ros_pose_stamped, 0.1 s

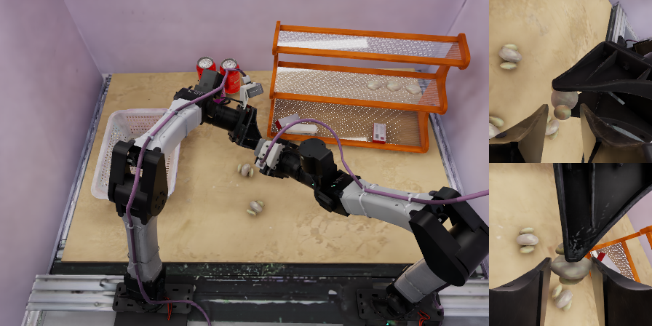R 347 17 162, 61 74 -29, 74 -39 55, 42. L 361 34 175, -8 -90 -43, -69 -26 67, 35. Camera -158 29 963, 51 5 -86, 3 -100 -4
right_pose: {position: {x: 0.3472, y: 0.0166, z: 0.1618}, orientation: {x: -0.591, y: -0.545, z: -0.589, w: 0.081}}
right_gripper: {position: 0.0421}
left_pose: {position: {x: 0.3609, y: 0.0341, z: 0.1747}, orientation: {x: 0.775, y: -0.336, z: 0.170, w: 0.508}}
left_gripper: {position: 0.0355}

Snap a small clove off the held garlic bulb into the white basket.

right_pose: {position: {x: 0.3474, y: 0.0167, z: 0.1621}, orientation: {x: -0.591, y: -0.545, z: -0.589, w: 0.081}}
right_gripper: {position: 0.0000}
left_gripper: {position: 0.0316}
